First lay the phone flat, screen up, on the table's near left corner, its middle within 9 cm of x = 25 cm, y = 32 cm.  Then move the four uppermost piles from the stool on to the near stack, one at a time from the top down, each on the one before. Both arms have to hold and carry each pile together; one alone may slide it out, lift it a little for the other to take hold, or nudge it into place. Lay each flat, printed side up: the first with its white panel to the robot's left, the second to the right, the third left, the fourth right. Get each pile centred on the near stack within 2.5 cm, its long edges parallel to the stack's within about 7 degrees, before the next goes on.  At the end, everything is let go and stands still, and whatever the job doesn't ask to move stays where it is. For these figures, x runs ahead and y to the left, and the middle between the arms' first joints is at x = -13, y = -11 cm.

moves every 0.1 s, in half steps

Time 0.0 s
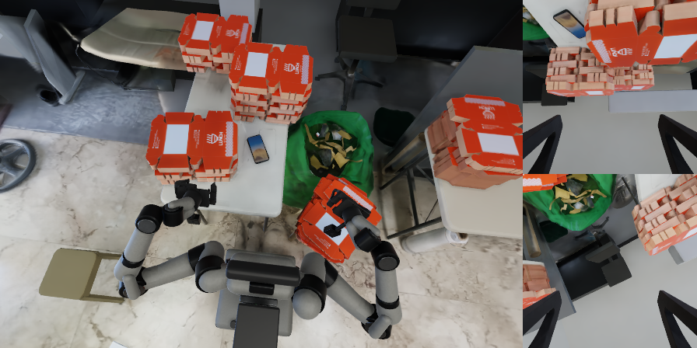C565 R576711325508562578418460540089e599737227 L451712338508562578401498511089e400729256

R510500501502498504500 L496498502500500496500
R518500502505496510500 L494498505499502492500
R545508505512494521500 L483496512500504482500
R563516505515490529500e476556499 L473494515501504476500
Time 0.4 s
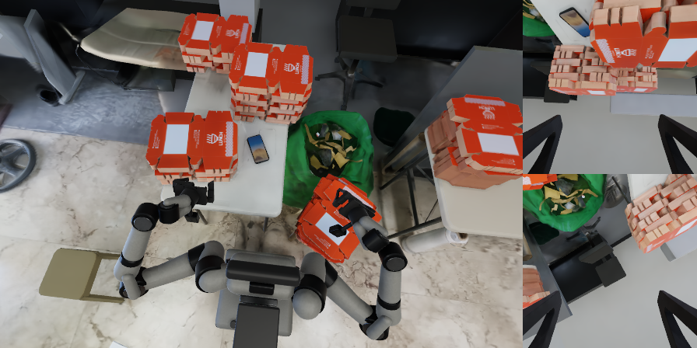C565 R580711326501559581418454535089e598739226 L450712339513562577401505513089e400730256

R548514501508496521500e483548508 L479494508502502484500e505528508
R538508502513498523500 L483496508500502484500e505528511
R543524507513496529500 L483494510502504480500
R541528506509498525500 L485494508502502484500
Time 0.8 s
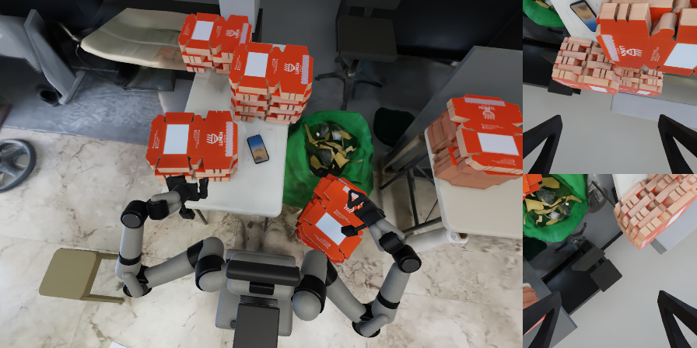C565 R591717328487552584429436529089e594749227 L445712343523560577403520513089e401735257

R533528510509500525500 L485498508502502482500
R534538520510498533500 L487500511500504478500
R539552524508500539500e475546515 L481506514499502474500
R533550525512500537500e474546519 L485504514501504476500
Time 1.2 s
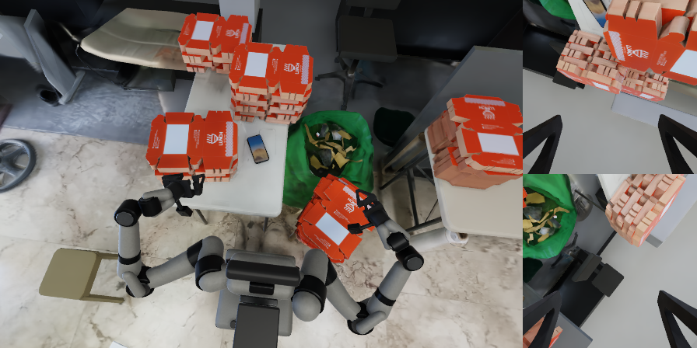C565 R598727332476544586444421525089e590755228 L442713346533556576407535515089e403739256

R518528518511500523500 L491502507500502484500
R502530520506496521500 L492502505500502486500
R489542529505492528500 L495508509500504482500
R491550527503492526500 L493510511498504482500
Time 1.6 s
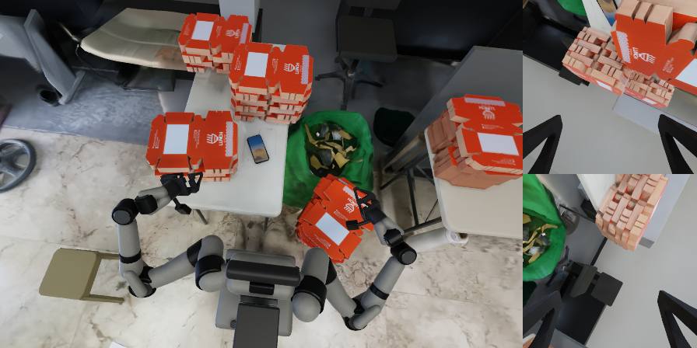C565 R598735337466537586456413521089e588759230 L441715347540554574412544516089e404742256

R495540531505498526500 L495508509500504482500
R493540543503502530500 L497508510500504480500
R496536537503504526500 L497508508498502484500e503504492
R498532536503506526500 L499504510498502484500e499500492
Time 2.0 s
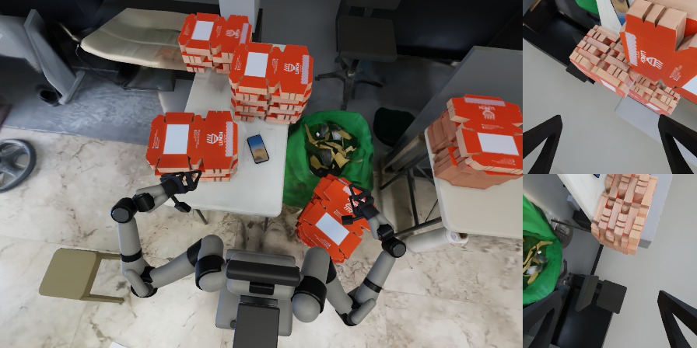C565 R595745345459529586473406519089e586764233 L440717350548549573419556517089e404744256

R497538545501508530500 L500512514498502482500
R496536539501506526500 L499514512496502484500
R492532537501508526500 L501510510498502484500
R485536544499508530500 L505506513498502480500
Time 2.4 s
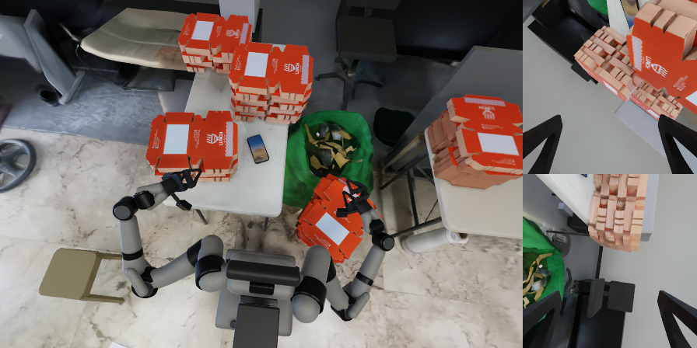C565 R593753354458523588492403522089e583768237 L440720353555545570426565516089e405745256

R482538538499506526500 L504510514498502482500
R484530538499508524500 L504506514498502484500
R481534544497510528500 L504506516498502482500
R478534541497508526500 L504504516498500482500
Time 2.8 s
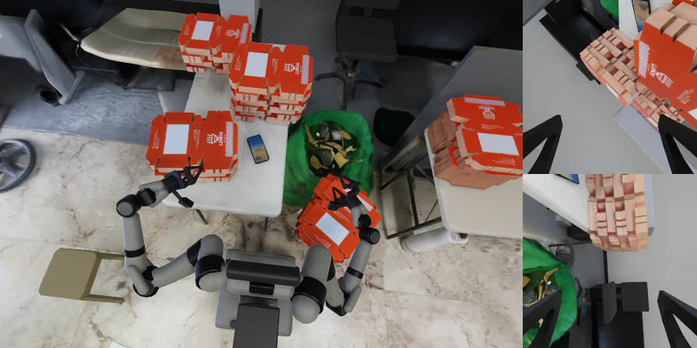C565 R587762362458519589510404525089e579771241 L441723356560541569434573515089e405747257

R478532539495510525500 L506504515498500482500
R475534543493510525500 L508506517498502480500
R468536540492508523500 L510506517498502482500
R470530541493512525500 L508504517498500482500
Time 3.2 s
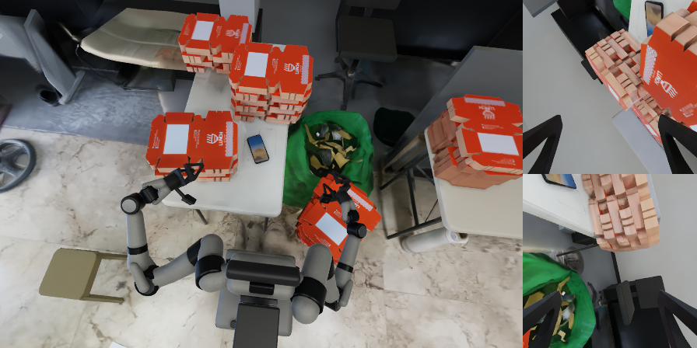C565 R581770370460518590527409531089e574775244 L443726360565535567443582513089e406749258

R469532546491514527500 L510502519498500480500
R472526537494510523500 L510504515498502484500
R472516539494510523500 L510502515498502484500
R465520546491512527500 L510502519496500482500
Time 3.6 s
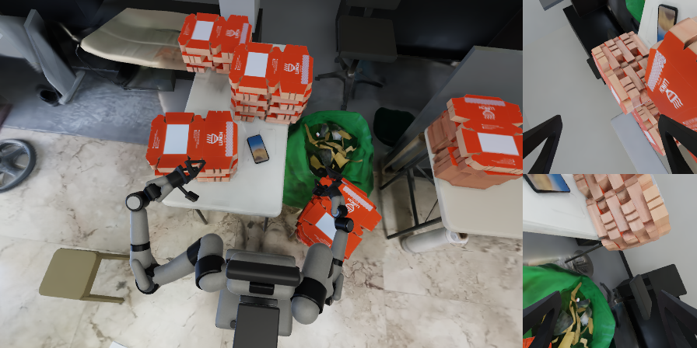C565 R574775379463518591543417534089e568778249 L445728363570529566453588510089e406750259

R462522540493510525500 L508504517496500484500
R468522540492510523500 L510500517498500484500
R465524544488512523500 L510500521498500482500
R460520543490510521500 L512500517496500482500
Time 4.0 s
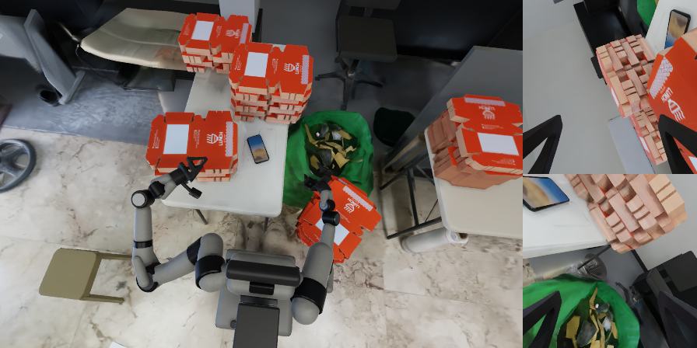C565 R566780386465519592556426537089e563780254 L447729367572525565462592507089e406750261

R460516541490510521500 L512498517496500484500
R458522543488512523500 L514498519496500482500
R452520541488510523500 L514498517496502484500
R454518541486510522500 L514498517496502484500
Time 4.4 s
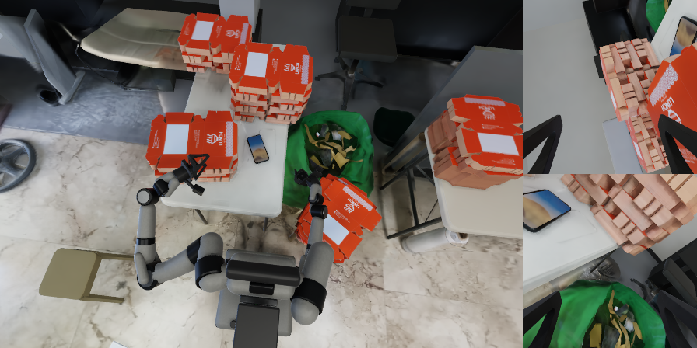C565 R555785395467523592570440540089e555781262 L450731371574519564473596502089e406750263

R452514541486510522500 L514496519496500482500
R448512542488508521500 L514498519496500482500
R448514540486510520500 L516496516496500484500e495492509
R446516538484510518500 L516494516496500484500e493490511
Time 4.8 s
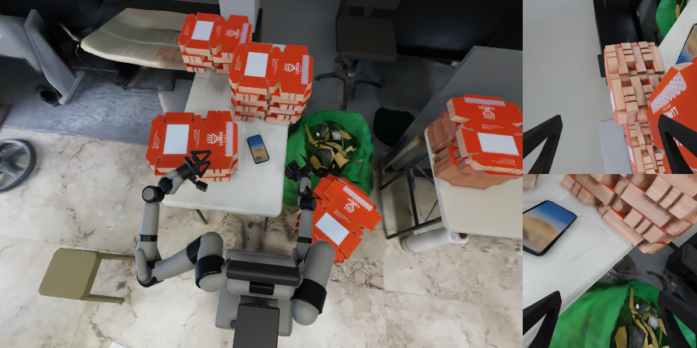C565 R544789403468529590579455542089e548780269 L452732375576514564484599498089e405750265

R442512539486508520500 L518496516496502484500
R469506526491506513500 L511498509497502490500
R464506522489508511500 L509492511497500488500
R451514528483510514500 L512492517496498484500
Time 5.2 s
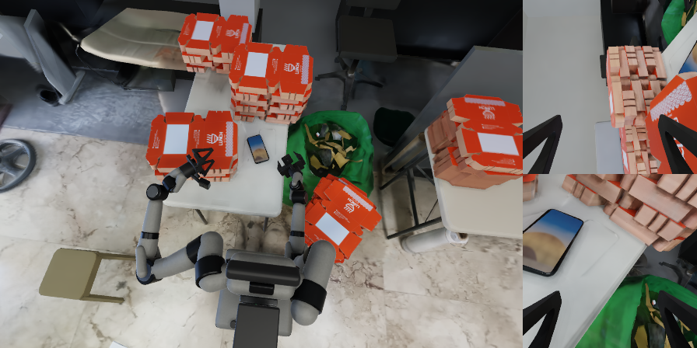C565 R535792408469535589584467542089e543779275 L455733377577510563492599494089e405749266

R429510536484508518500 L516496518494500483500
R464502524491506511500 L509492509497500488500
R464504518489506511500 L509490509499500488500
R447516516481508514500 L514492515496500486500
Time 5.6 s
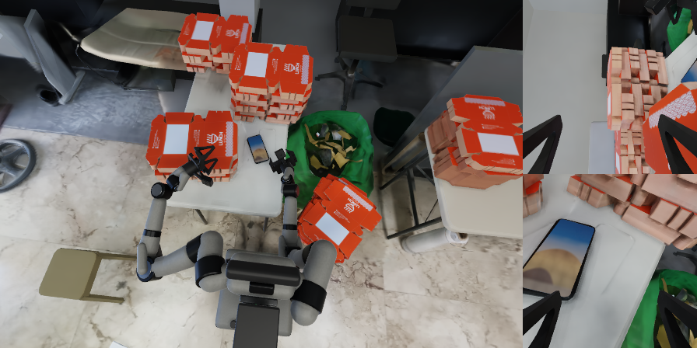C565 R525794413469541586588479541089e536776282 L458734380577507563500599489089e405749268

R426510522480508516500 L518494516494500483500
R428502522483508514500 L516490518494498483500
R436502519485506512500 L518492518492498483500
R441504514485504510500 L518490516492500483500
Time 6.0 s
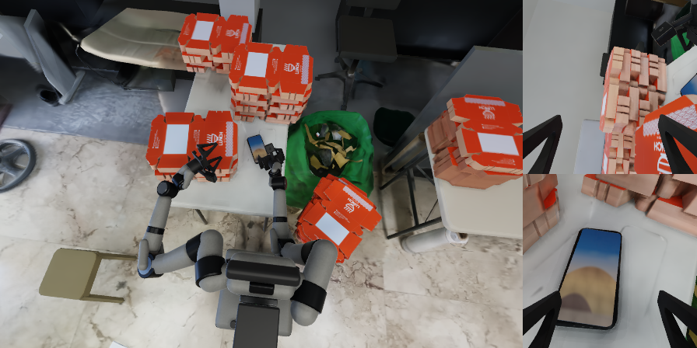C565 R511796416468548582591492540089e529771289 L461735384577503564511598482089e405749271

R457504513487506507500 L515488512496500486500
R467506512490508505500 L516488514496498484500
R473510509490508503500 L518490514494498483500
R481516506490506501500 L519490512494500485500
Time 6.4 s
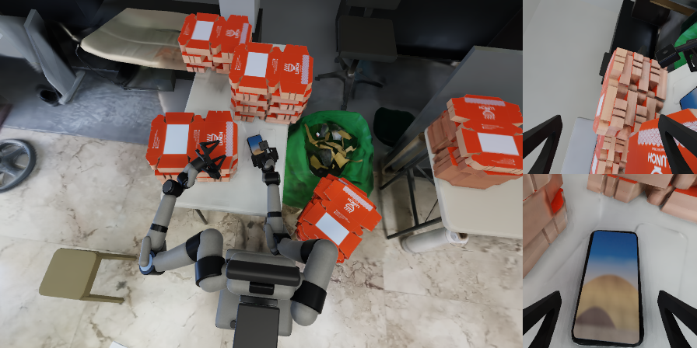C565 R504797418469552579593497538089e524767293 L463736387576500565519595477089e406750273

R487512505492506501500 L515486510496500486500
R495510507494508501500e508490515 L513486509497500488500
R500508502494506501500e513494513 L509488505499500492500
R504510500 L508488503499500492500
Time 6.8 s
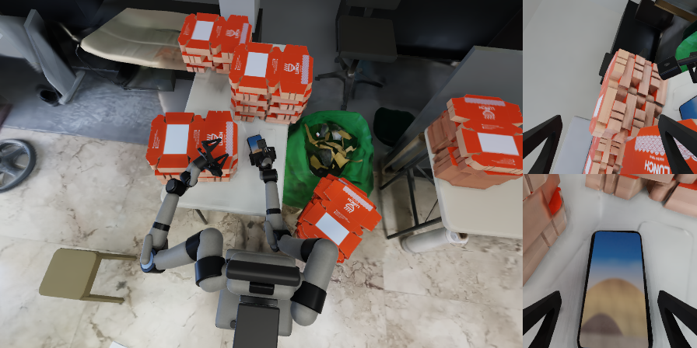C565 R502798420471555578594499535089e524764296 L466736389576498566525593474089e407750275

R504516498496504498500 L510488503499500492500
R504522498494506501500 L512488503499502492500
R504520500494506501500 L512486503499502492500
R504508502496506500500e509496507 L506488503501500494500
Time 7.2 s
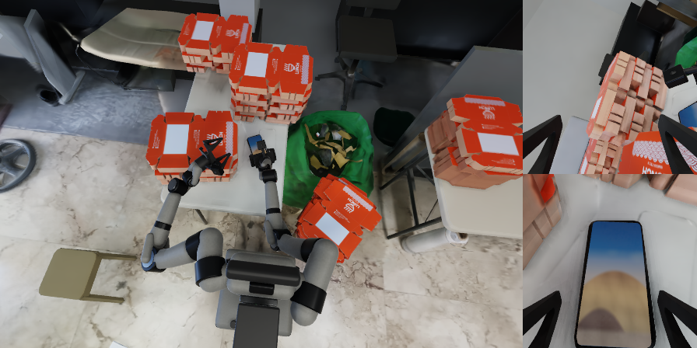C565 R502802419473558577594499533089e525764297 L467735389576497565528592472089e407750276

Re511500505 L502490502
R504500500 L502490500
R501510494 L502490500
R499510494 L500492500
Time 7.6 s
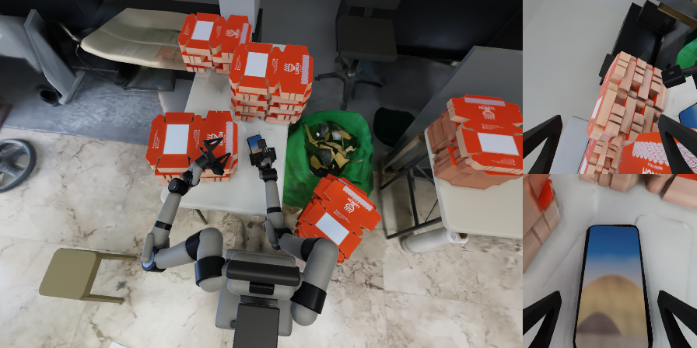C565 R503801420474557578595499532089e526764297 L467735389576496565529591472089e407750276

R500508496 L500492500
R500506496 L502494500
R500504496 L502496500
hold
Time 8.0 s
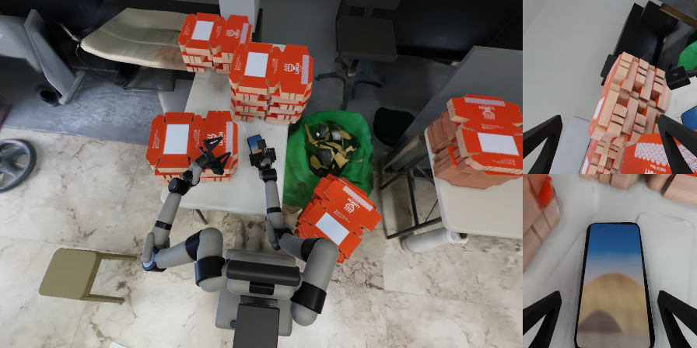C565 R502801420474558577595499532089e526764297 L467734390575495565530591472089e407751276

hold
hold
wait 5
R501508506
R503514510
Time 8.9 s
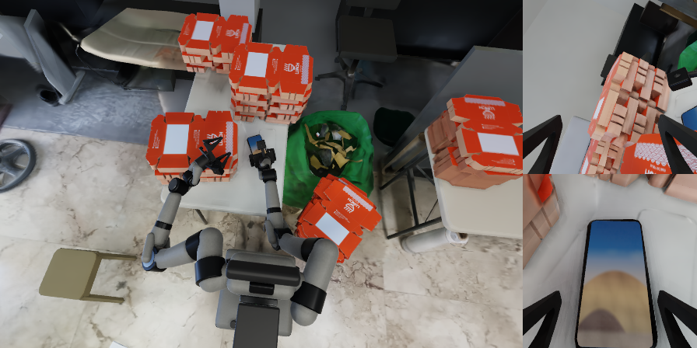C565 R502804419474559577595499532089e526764297 L468734390575495565530591472089e407751276

R503512512502500502500
R506502515
R502498516
R504502516e514490515
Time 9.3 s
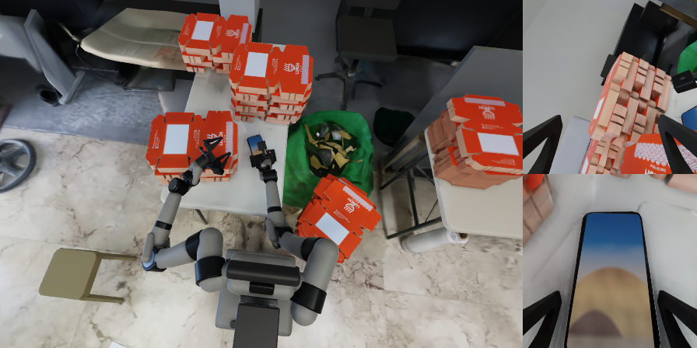C565 R503807421474558577595500532089e526763299 L468734390575495565530591472089e407751276

R502500514e515492512
R507494511
R507494505
R505494506
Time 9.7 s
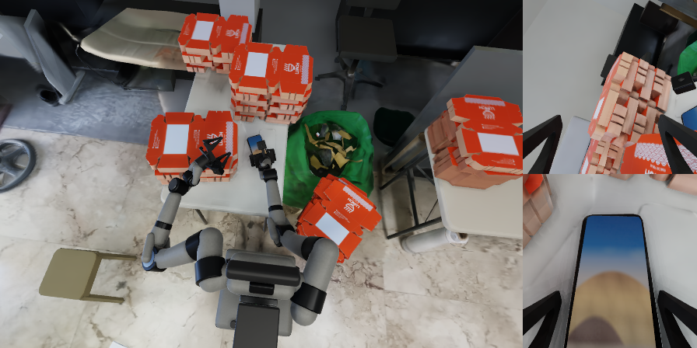C565 R502807422474558577595500532089e528762300 L468734390575495565530591472089e407751276

R502496504
R503494506
R504496504
R502496504
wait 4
R500506500502502500500
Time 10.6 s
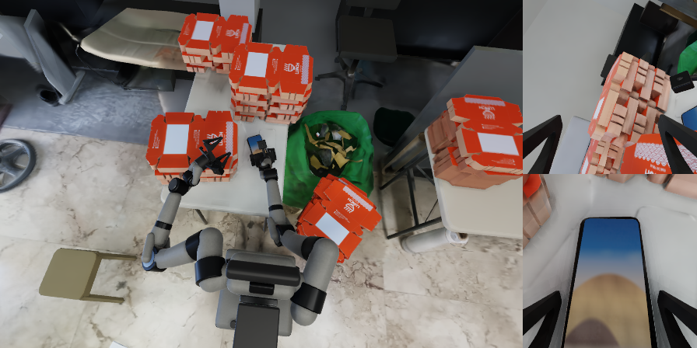C565 R503806422474558578595500532089e528761301 L468734390575495565530591472089e407751276

R502508502
R502512502
R500512502500502502500
R498510502
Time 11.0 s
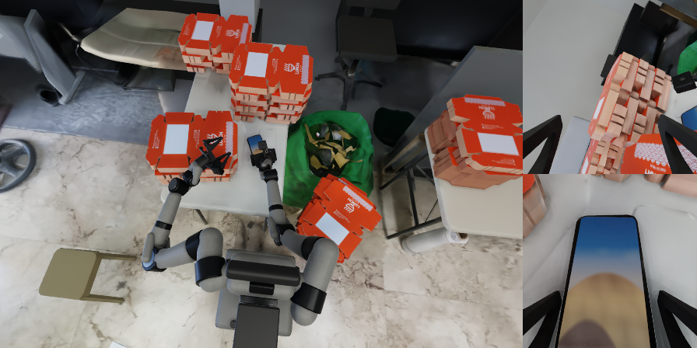C565 R504808423475556579595500531089e528761301 L468734390575495565530591472089e407751276

R500514498
R500500500500500500500
R500500500
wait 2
R500496498
R500490498
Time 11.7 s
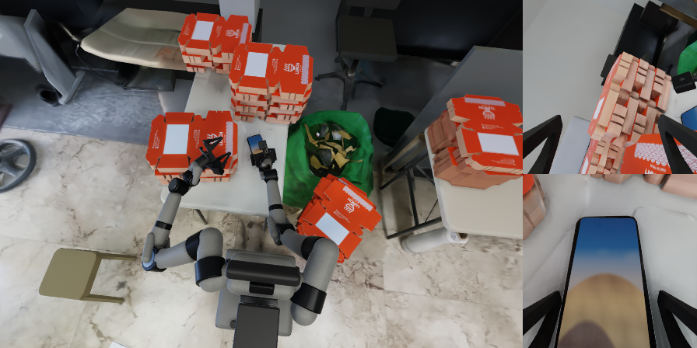C565 R504808424475556579595500530089e528761301 L468734390575495565530591472089e407751276

R498492498
R494498499
R494502497
R494502497
R494502497
R494502497
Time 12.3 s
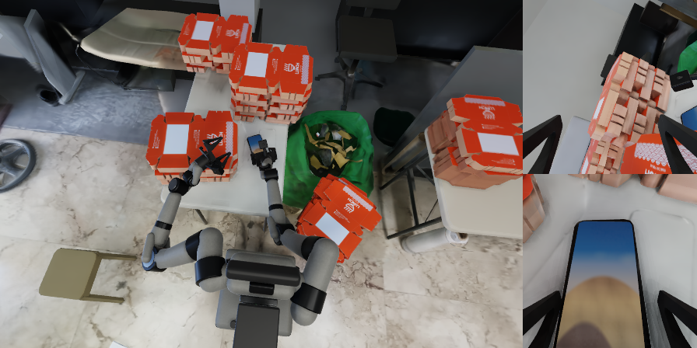C565 R504807424475555580595500530089e528761301 L468734390575495565530591472089e407751276

R494502497
R496502498
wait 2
R498498498
R496496498
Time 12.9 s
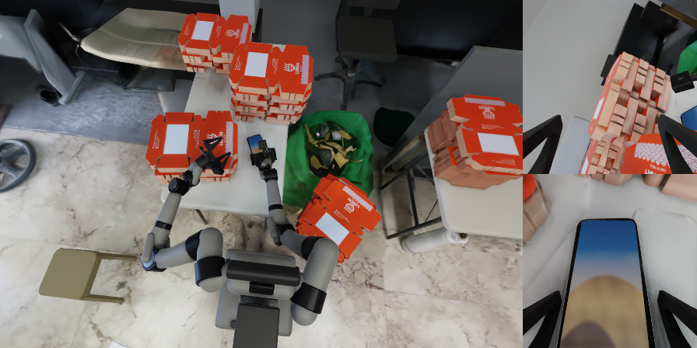C565 R503807423475556579595500530089e528761301 L468734390575495565530591472089e407751276

R494498497498498498500
R496496496
R498494500
R500496502
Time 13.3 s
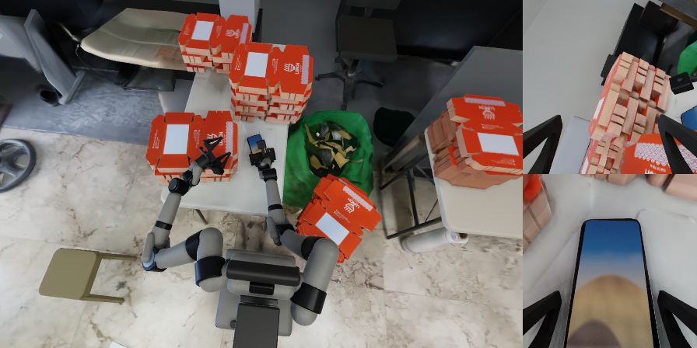C565 R502806423475556579595499531089e527761301 L468734390575495565530591472089e407751276

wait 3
R502504500
R502510500
R502512500
R504516500498502500500
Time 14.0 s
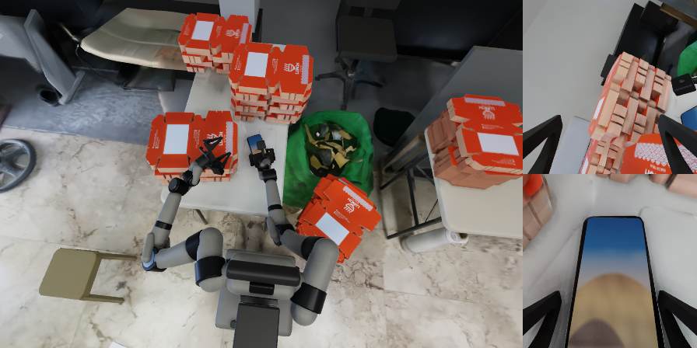C565 R502808423474556578595500532089e528761301 L468734390575495565530591472089e407751276

R506514501
R504516502e513494511
R504518500e515494510
R500500500500500500500
